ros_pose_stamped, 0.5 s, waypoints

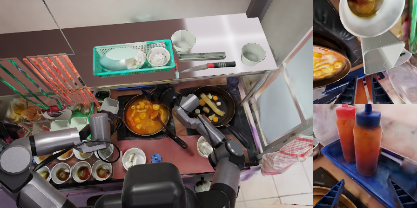R 620 -33 78, 69 59 -41, 65 -76 0, 70. L 460 143 120, 55 -1 -83, 37 90 24, 20. Camera 49 -47 1089, 41 -2 -91, -9 -100 -2
right_pose: {position: {x: 0.6201, y: -0.0331, z: 0.0778}, orientation: {x: -0.788, y: -0.289, z: -0.510, w: 0.188}}
right_gripper: {position: 0.0697}
left_pose: {position: {x: 0.4600, y: 0.1432, z: 0.1200}, orientation: {x: 0.217, y: 0.933, z: 0.062, w: 0.282}}
left_gripper: {position: 0.0205}

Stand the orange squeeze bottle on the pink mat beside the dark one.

right_pose: {position: {x: 0.6981, y: 0.0262, z: 0.0778}, orientation: {x: -0.792, y: -0.275, z: -0.515, w: 0.180}}
right_gripper: {position: 0.0707}
left_pose: {position: {x: 0.4600, y: 0.1433, z: 0.1198}, orientation: {x: 0.217, y: 0.932, z: 0.062, w: 0.282}}
left_gripper: {position: 0.0209}
